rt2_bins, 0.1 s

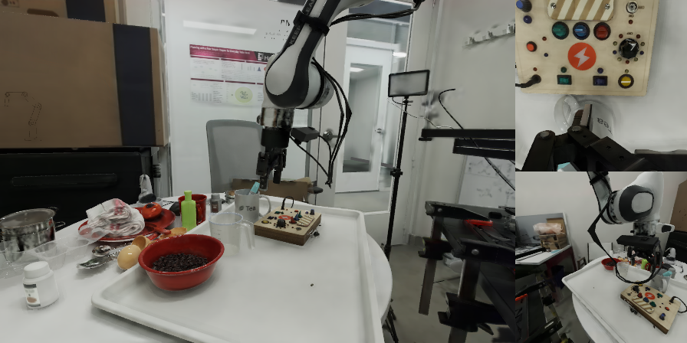R 586 -148 142, 8 -2 -100, 6 100 -1, 87. Camera 348 492 310, 39 -90 -18, -92 -40 1

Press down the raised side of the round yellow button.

0 128 128 128 128 128 128 0
